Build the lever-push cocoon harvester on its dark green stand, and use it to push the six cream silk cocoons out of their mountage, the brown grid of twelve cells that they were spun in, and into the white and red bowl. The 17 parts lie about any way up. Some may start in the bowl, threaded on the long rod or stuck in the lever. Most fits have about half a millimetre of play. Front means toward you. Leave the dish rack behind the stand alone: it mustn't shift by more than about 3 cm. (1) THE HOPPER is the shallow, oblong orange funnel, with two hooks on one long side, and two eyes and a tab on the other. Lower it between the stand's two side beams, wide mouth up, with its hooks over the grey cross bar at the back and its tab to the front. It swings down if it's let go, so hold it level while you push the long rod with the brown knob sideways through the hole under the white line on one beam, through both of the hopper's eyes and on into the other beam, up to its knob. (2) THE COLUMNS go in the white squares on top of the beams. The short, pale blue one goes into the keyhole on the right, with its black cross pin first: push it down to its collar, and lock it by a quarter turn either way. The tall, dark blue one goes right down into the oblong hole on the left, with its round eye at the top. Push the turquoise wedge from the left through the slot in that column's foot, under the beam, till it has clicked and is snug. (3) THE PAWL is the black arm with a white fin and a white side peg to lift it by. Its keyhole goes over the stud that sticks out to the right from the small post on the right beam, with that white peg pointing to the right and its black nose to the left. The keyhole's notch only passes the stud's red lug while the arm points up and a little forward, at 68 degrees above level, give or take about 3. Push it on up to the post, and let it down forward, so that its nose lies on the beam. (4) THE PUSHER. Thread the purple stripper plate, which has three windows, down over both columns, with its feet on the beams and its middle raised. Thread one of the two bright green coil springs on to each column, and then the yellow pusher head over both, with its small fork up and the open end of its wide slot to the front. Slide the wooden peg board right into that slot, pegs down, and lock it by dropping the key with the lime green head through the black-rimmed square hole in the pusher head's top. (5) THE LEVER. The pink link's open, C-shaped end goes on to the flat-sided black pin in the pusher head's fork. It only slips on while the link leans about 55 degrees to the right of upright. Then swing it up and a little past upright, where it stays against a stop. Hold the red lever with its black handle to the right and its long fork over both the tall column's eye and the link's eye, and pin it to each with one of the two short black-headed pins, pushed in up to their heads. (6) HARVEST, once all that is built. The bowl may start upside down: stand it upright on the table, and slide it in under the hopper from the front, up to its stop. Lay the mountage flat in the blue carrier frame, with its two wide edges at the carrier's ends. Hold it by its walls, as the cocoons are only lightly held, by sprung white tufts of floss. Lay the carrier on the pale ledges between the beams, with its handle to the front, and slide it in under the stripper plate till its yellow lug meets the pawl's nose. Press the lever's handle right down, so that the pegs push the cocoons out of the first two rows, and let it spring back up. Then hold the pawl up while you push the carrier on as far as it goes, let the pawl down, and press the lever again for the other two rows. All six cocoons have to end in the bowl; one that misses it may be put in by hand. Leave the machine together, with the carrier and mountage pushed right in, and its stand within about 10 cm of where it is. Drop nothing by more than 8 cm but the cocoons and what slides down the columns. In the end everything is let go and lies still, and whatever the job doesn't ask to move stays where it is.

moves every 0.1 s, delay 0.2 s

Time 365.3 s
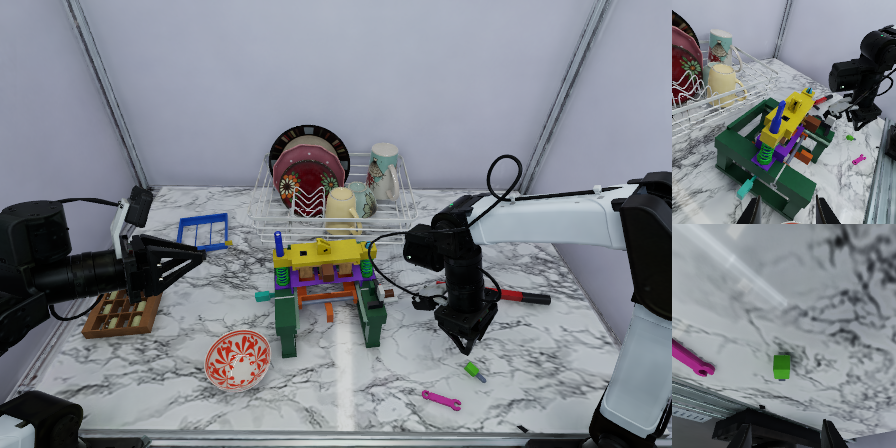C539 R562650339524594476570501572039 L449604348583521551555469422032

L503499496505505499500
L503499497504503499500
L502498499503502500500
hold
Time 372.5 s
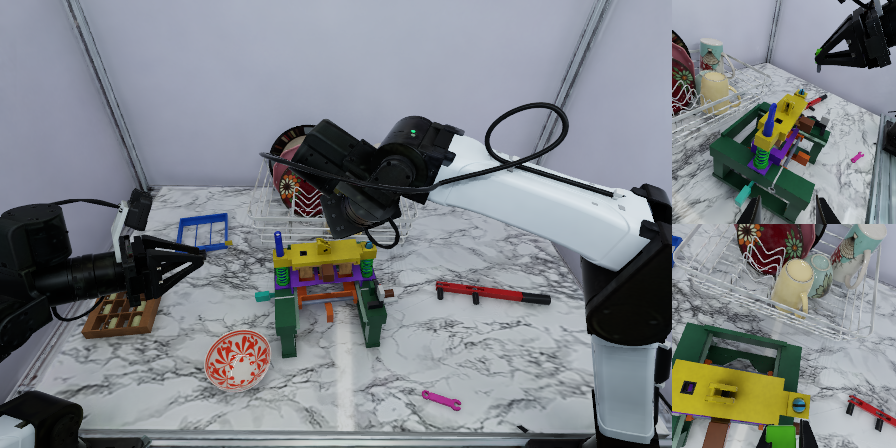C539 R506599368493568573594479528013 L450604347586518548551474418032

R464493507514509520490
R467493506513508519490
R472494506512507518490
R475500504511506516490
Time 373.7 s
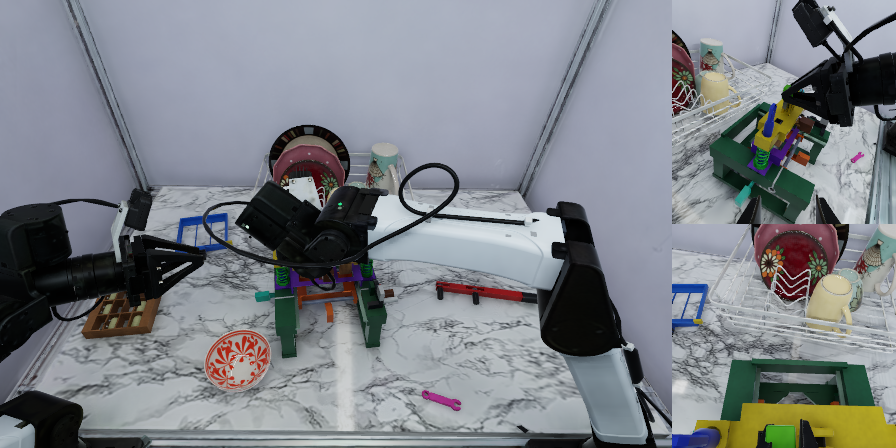C539 R489612369490555583598493516013 L450604347586518548551474418032

R494493501505502508490
R494493501505502508490
R495491501505502508490
R495490500505502508490
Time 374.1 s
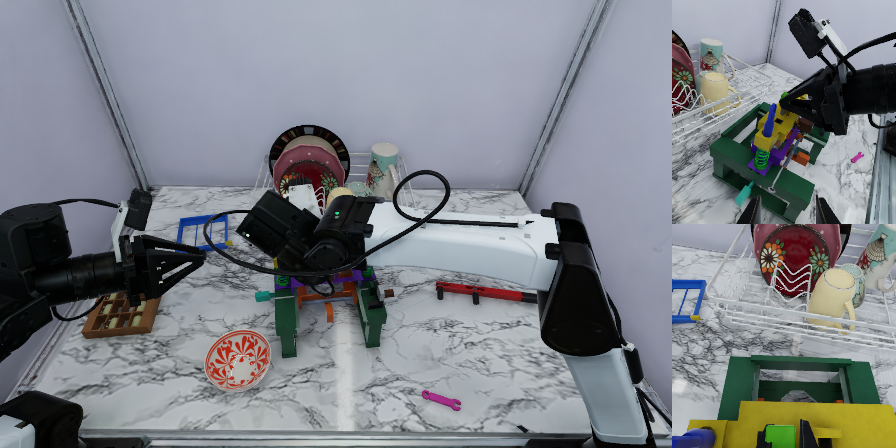C539 R488614369490555583598493516013 L450604347586518548551474418032

R495487500505502508490
R496486500505502508490
R496486500505502508490
R496486500505502507490
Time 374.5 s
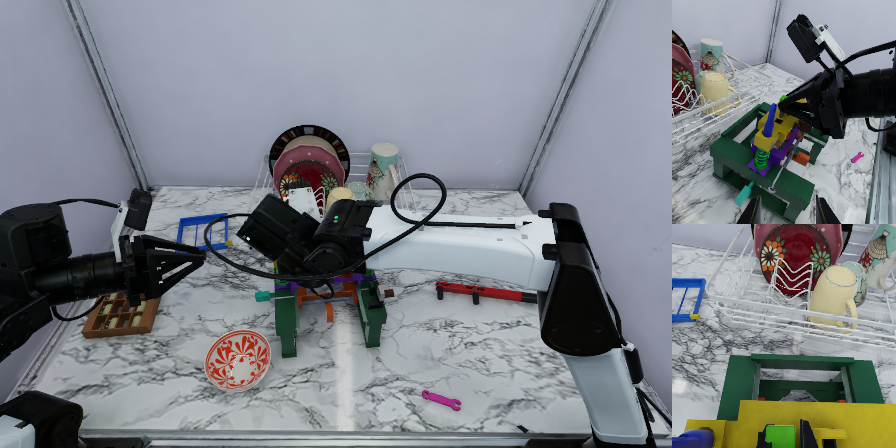C539 R488616370490554583598493516013 L450604347586518548551474418032

R496485500504502507490
R497485500503501506490
R499487501502501505490
R500489501501500503490
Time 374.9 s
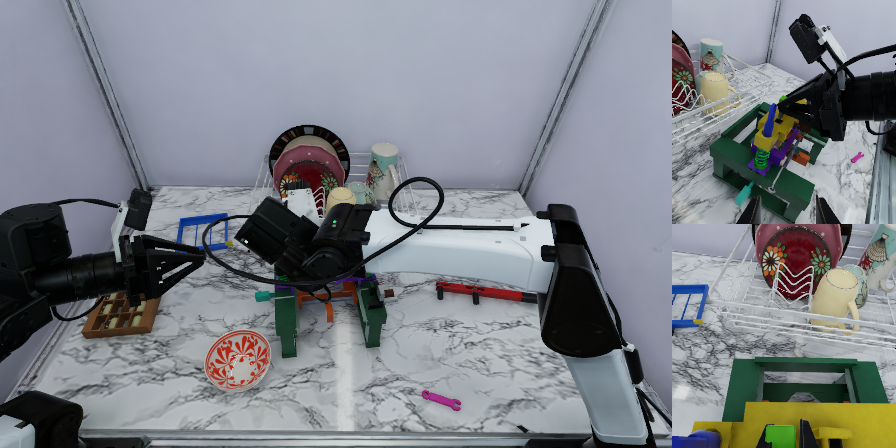C539 R487615369490552585599496515013 L450604347586518548551474418032

R501491500
R502492500
R501495500
hold
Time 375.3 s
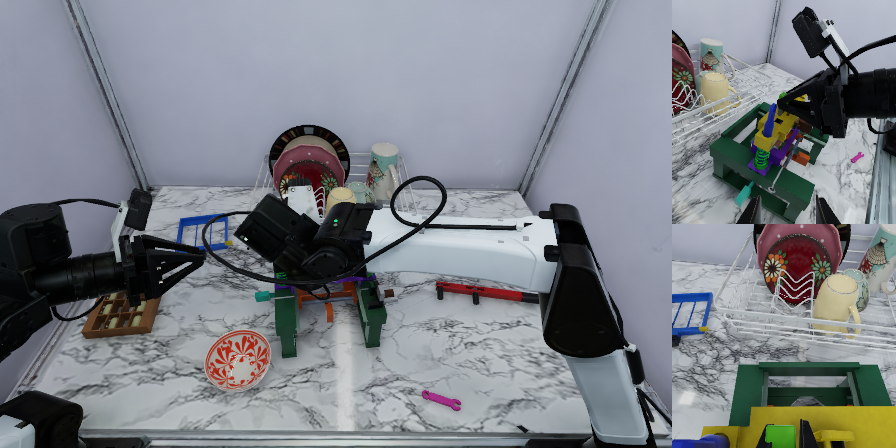C539 R487613370488550586599498514013 L450604347586518548551474418032

hold
R500502501
R500502500
R500502501
R500502500
R500502500
R500502500
hold
R500502500
hold
R499503500
R498505499
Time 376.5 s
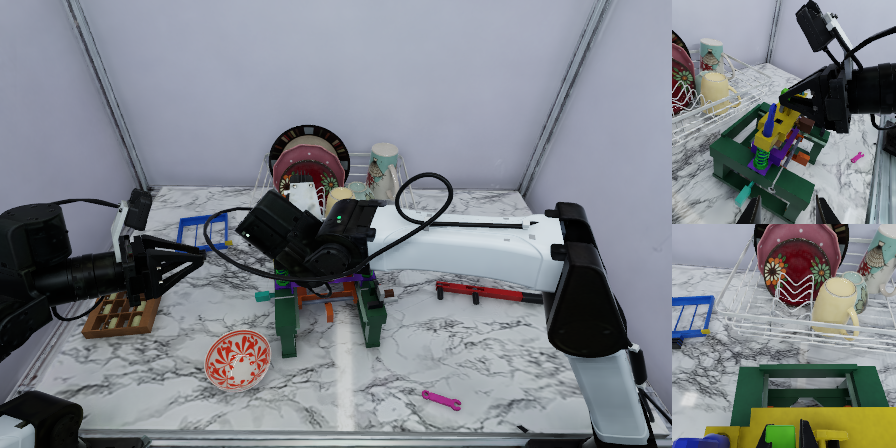C539 R487612369488550586599499514013 L450604347586518548551474418032

R497506499499500499490
R496508498
R496508499
R496510499
R496511498
R496511498
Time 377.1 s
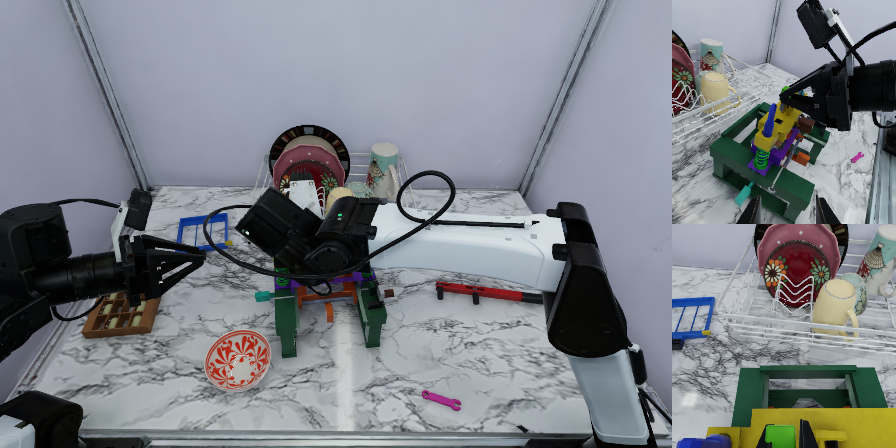C539 R487611369488550586599499514013 L450604347586518548551474418032

R496511499
R496512499
R496512499
R497510499
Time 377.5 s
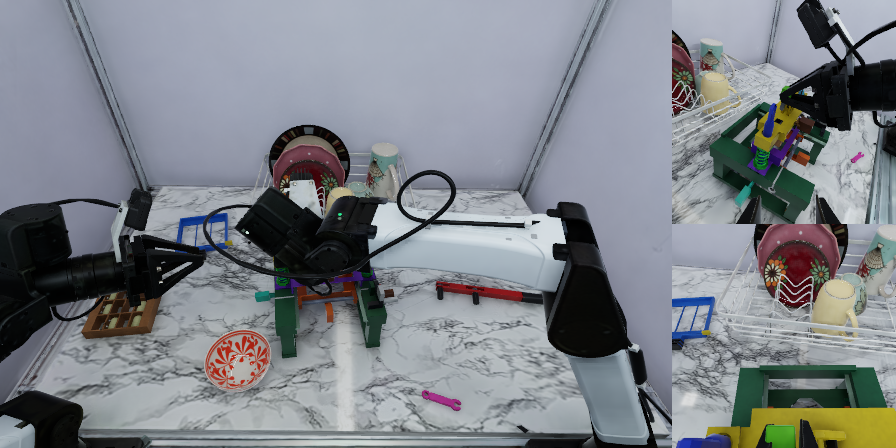C539 R487611369488550586599499514013 L450604347586518548551474418032

R498506498
R498501498
R499499498
hold
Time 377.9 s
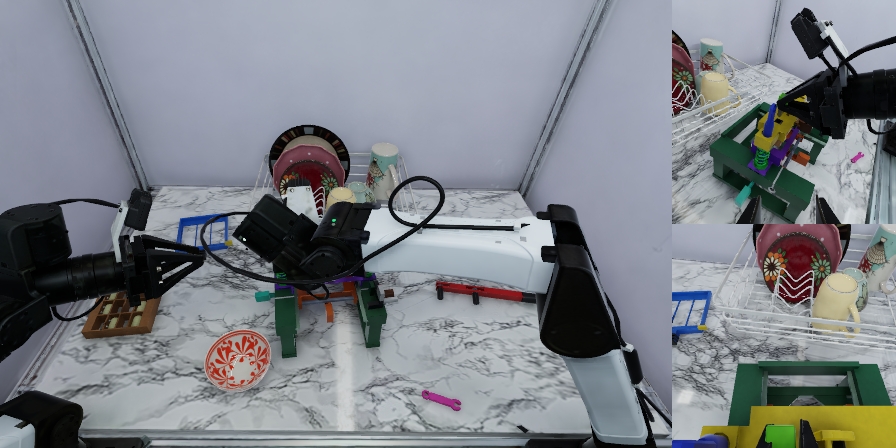C539 R486614369489551585599497514013 L450604347586518548551474418033

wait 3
R500501500
R500502500
R500503500
R500504500
R500505500
R500506500
R500507500
R501508500
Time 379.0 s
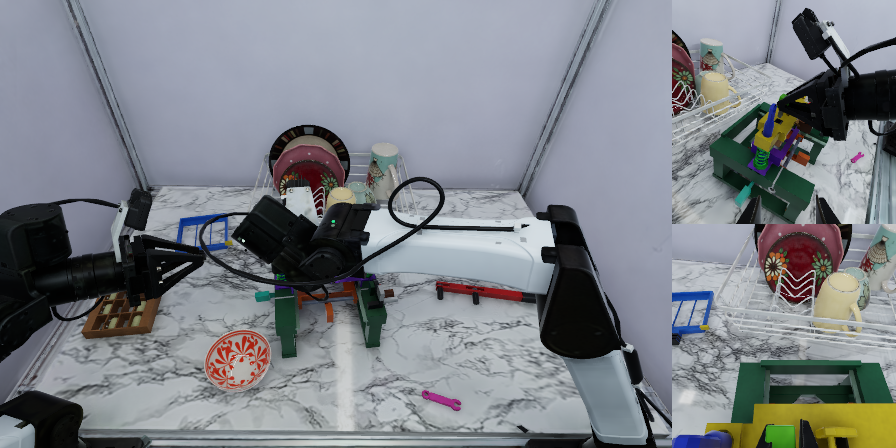C539 R486614369489551585599498514013 L450604347586518548551474418033

R501509499
R501511500
R501511500
R500511500
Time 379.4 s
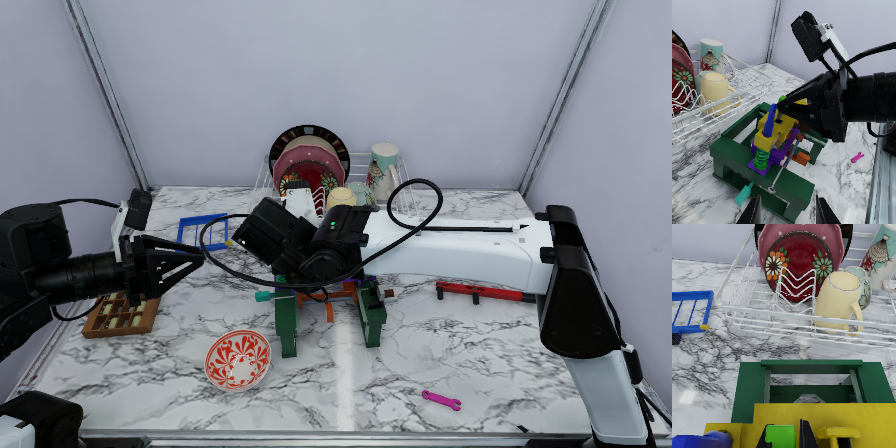C539 R486615369489551585599498514013 L450604347586518548551474418033

R500510500
R500510500
R501511499
R501512499
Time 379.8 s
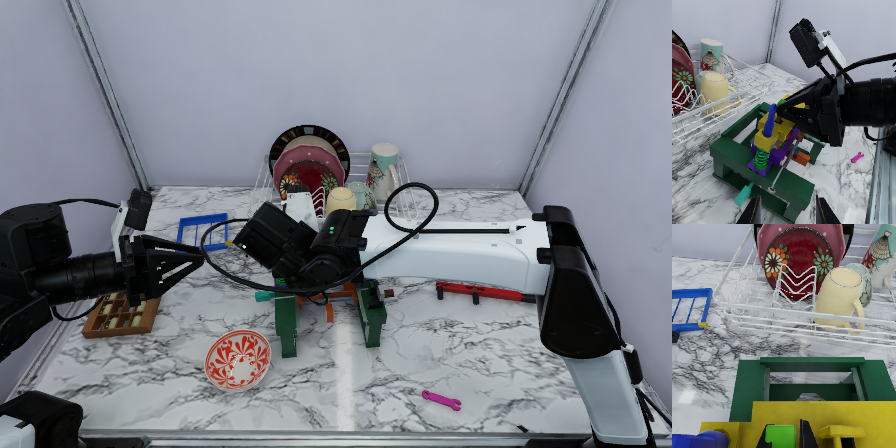C539 R486617369489551585599498514013 L450604347586518548551474418033

R500512499
R500510500
R500508500
R500507500
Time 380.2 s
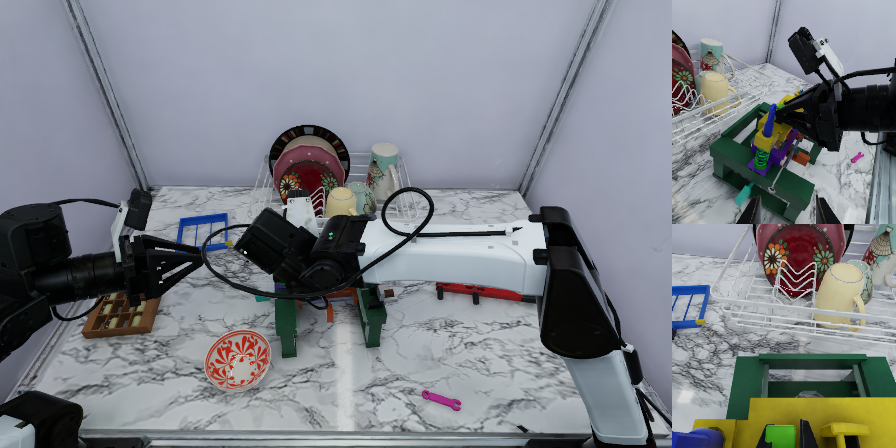C539 R486619369489551585599498514013 L450604347586518548551474418033

R500506500
R500505500
R500505500
R500505500
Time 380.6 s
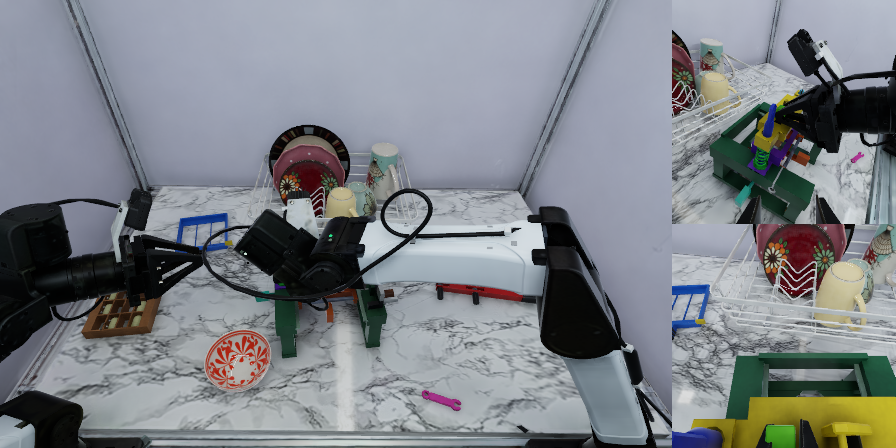C539 R486619369489551585599498514013 L450604347586518548551474418033

R500503500
hold
hold
hold
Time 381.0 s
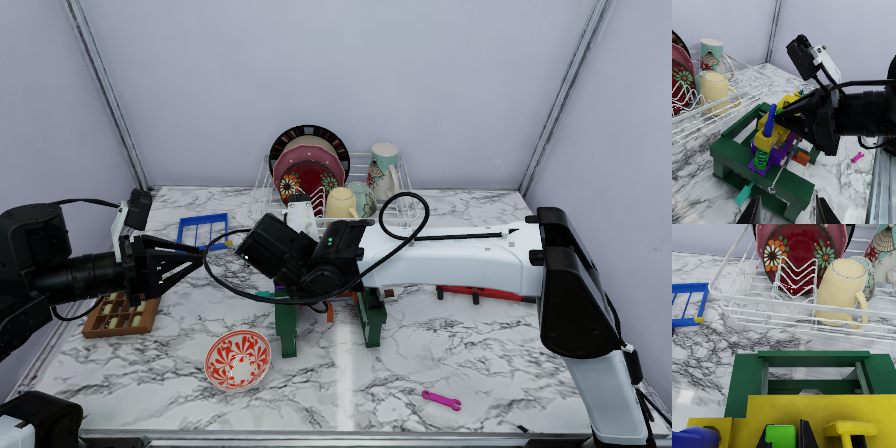C539 R486621369489551585599498514013 L450604347586518548551474418033

hold
R500499499500500500524
R500499499500500500524
R500499499500500500522
hold
R501497494
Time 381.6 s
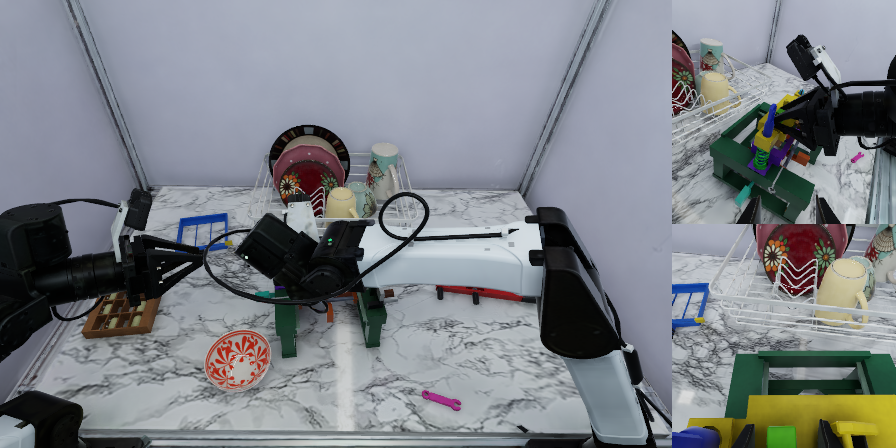C539 R486621369489551585599498514035 L450604347586518548551474418033

R502493488
R504489481
R507484476
R520478474498498495500
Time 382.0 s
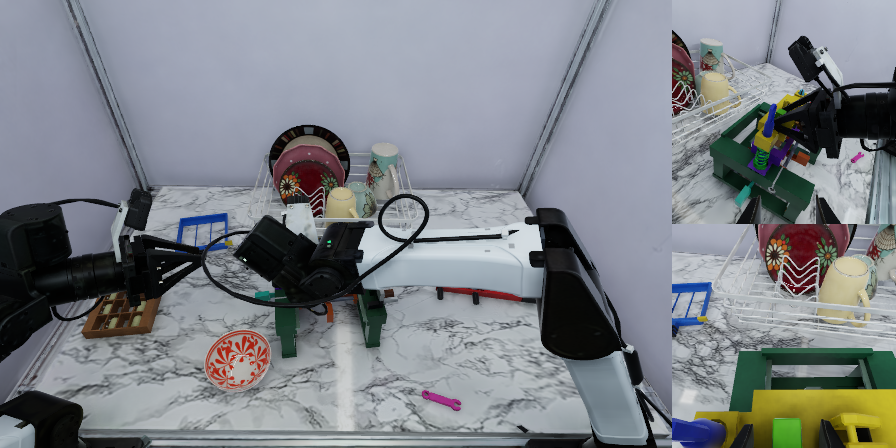C539 R485621367488551585599499515036 L450604347586518548551474418033

R531472473496496492500
R530473482496497493500
R538476488494496491500
R543486491492493487500
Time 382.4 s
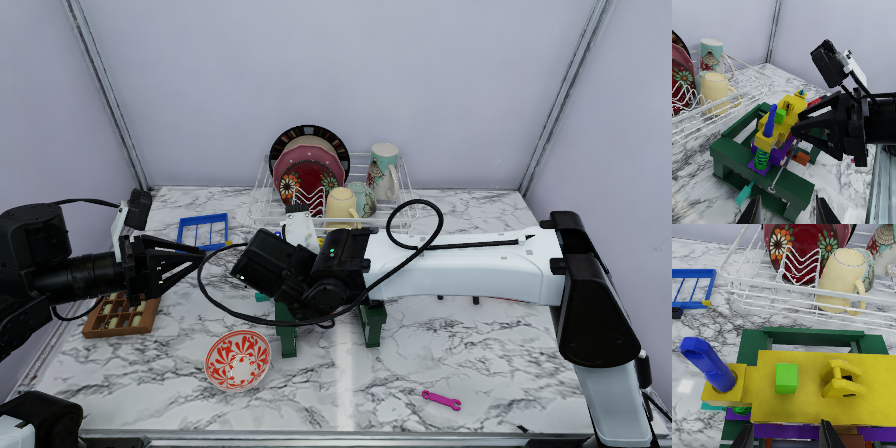C539 R488618359488553584598495518036 L450604347586518548551474418033

R544495492491492485500
R548496491490490483500
R548495490489489483500
R543499491490490484500
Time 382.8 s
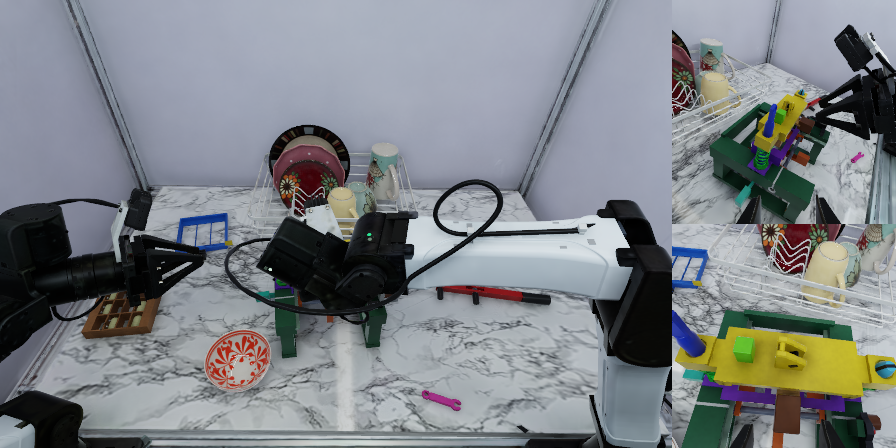C539 R499614355487561578596488525036 L450604347586518548551474418033

R544502488489489484500
R545506486488487483500
R540508488489489484500
R541509486488488485500
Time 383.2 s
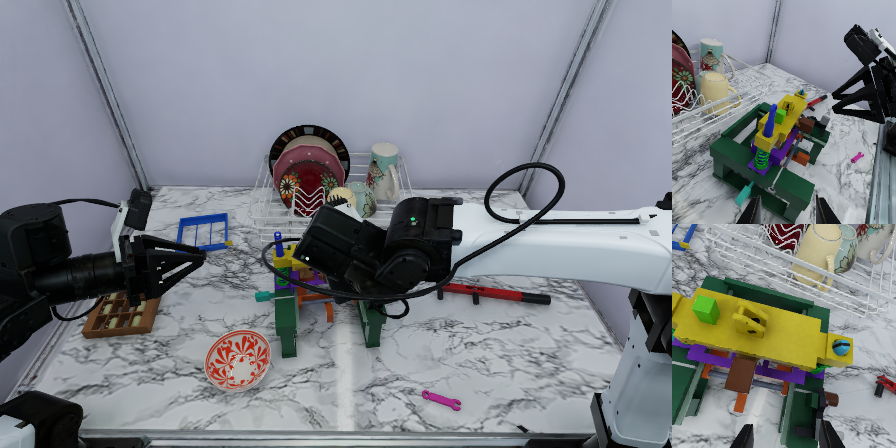C539 R510615351488570571591479536036 L450604347586518548551474418033

R541511484487486485500
R537512486488488486500
R537513484487487486500
R536516482486486486500
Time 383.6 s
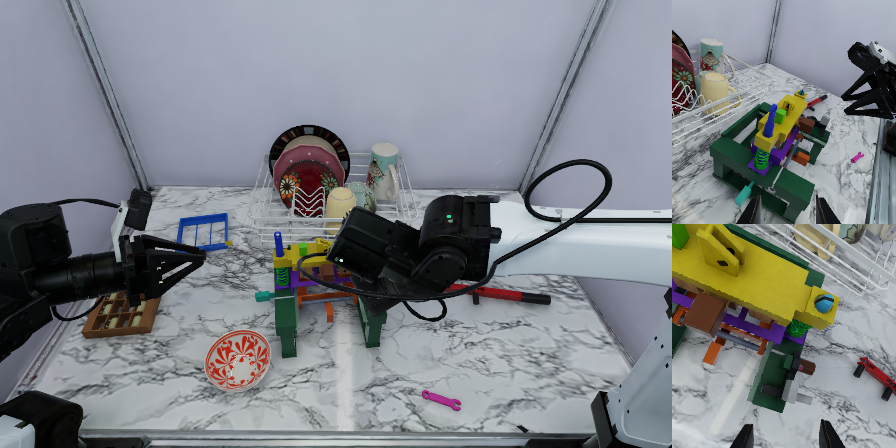C539 R519618347490577563584473547036 L450604347586518548551474418033

R532516484488488487500
R532518481486486487500
R531520479485485488500
R527518483487487490500
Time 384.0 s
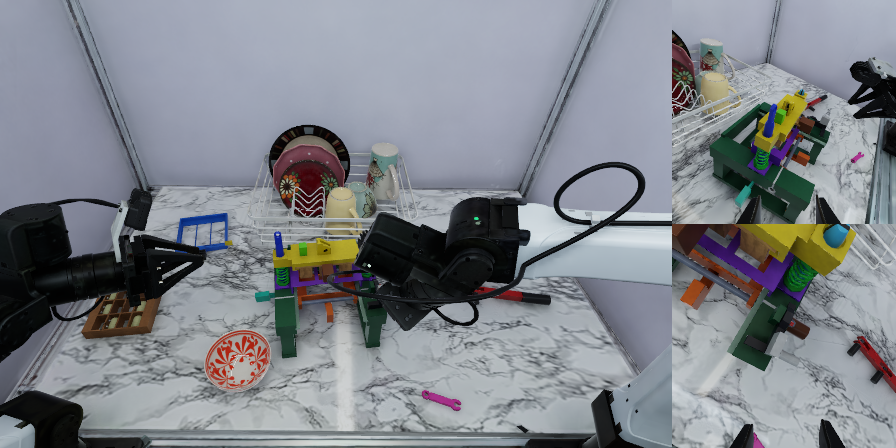C539 R528622342492585552575471559036 L450604347586518548551474418033

R528521481485486490500
R526523479484484490500
R527531474481482489500
R526534472479481489500
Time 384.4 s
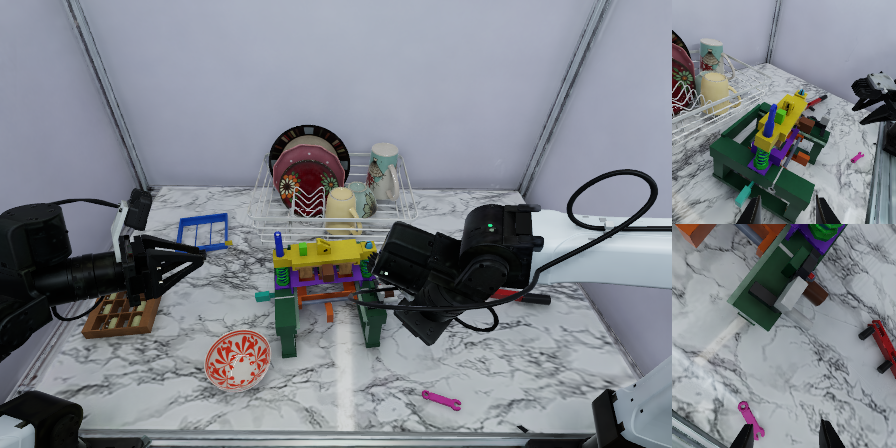C539 R534628337494591541565473571036 L450604347586518548551474418033

R521533472479481492500
R517529475480483494500
R512525479483485496500
R506514486488489499500
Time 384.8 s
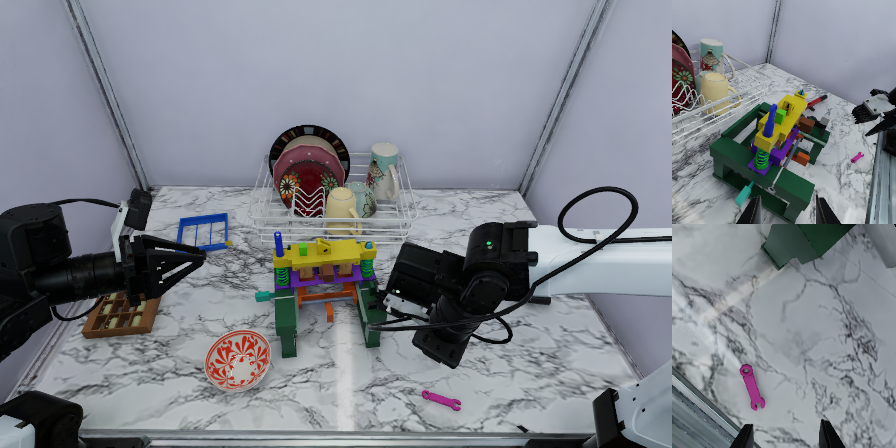C539 R542639330499597523551481584036 L450604347586518548551474418033

R504513489490490500500
R504512490491492500500
R505513491491493499500
R504512492492494499500
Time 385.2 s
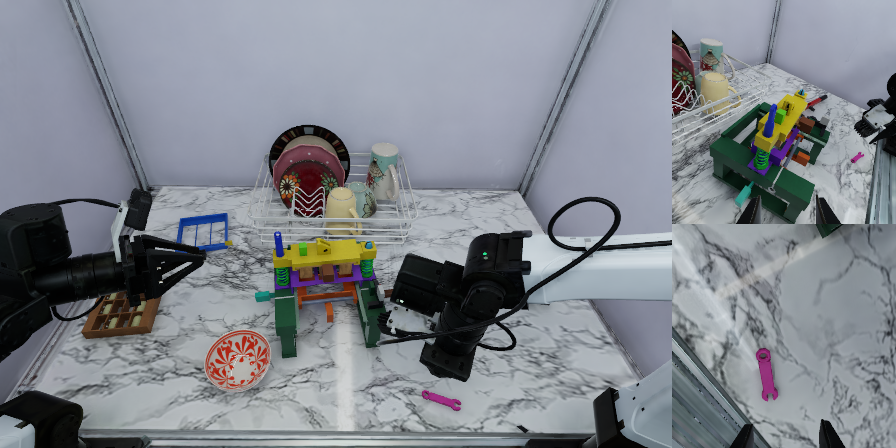C539 R544645325499599511540490591036 L450604347586518548551474418033

R504511493492495499500
R505511493493495498500
R505512493492495498500
R506512493493495497500
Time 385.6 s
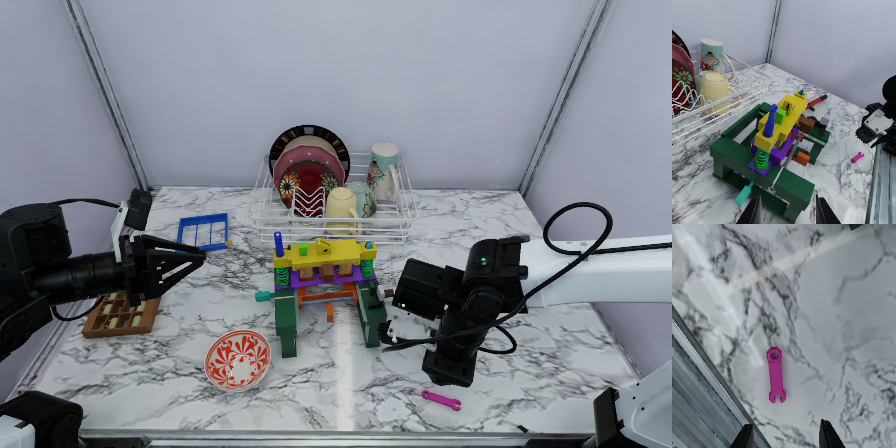C539 R544647324498600507537494593036 L450604347586518548551474418033

R505510494493496498500
R505507496495498498500
R505505497496499498500
R505504498496499498500
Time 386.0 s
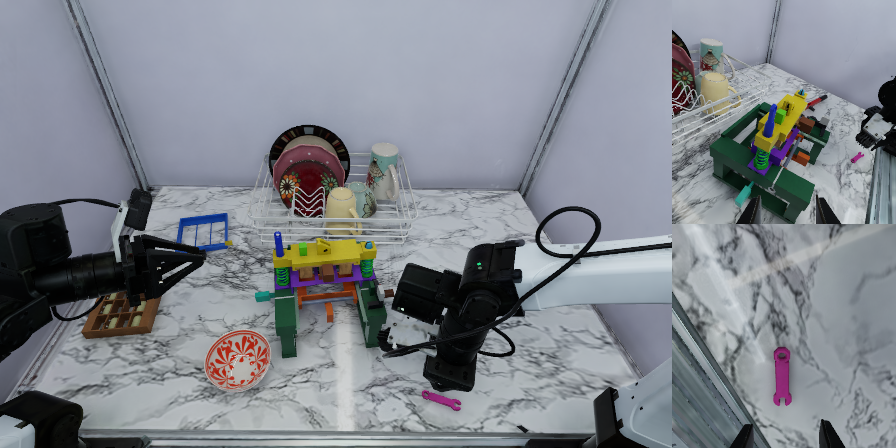C539 R545649322499600503533497594036 L450604347586518548551474418033

R505504498496499498500
R505504498496499498500
R505504498497499497500
R504503498498499498500
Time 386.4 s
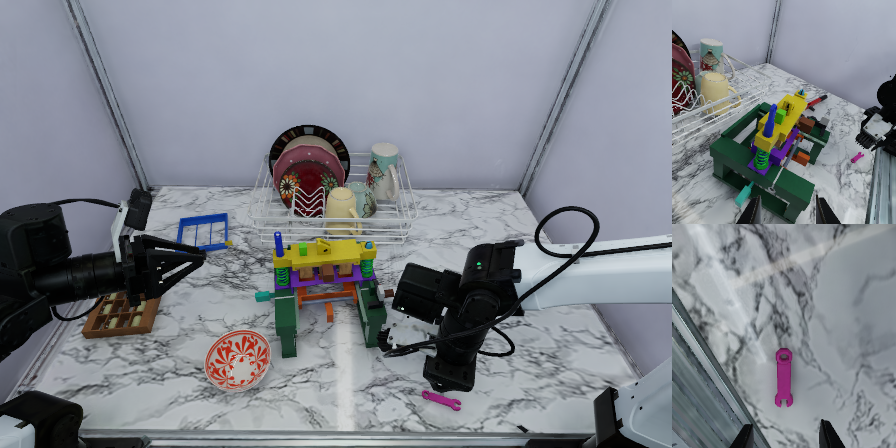C539 R544650322498600502533498594036 L450604347586518548551474418033

R504501498
R503500498
R503499499
R502499499
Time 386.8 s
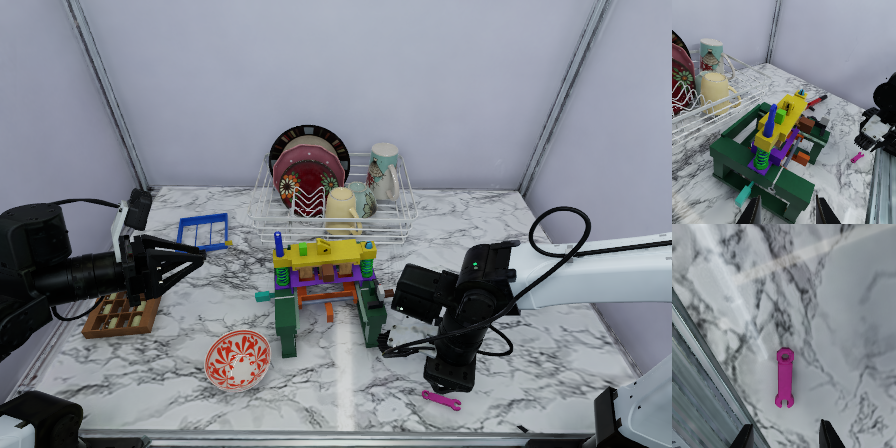C539 R545651322499600500532500595036 L450604347586518548551474418033

hold
hold
hold
hold
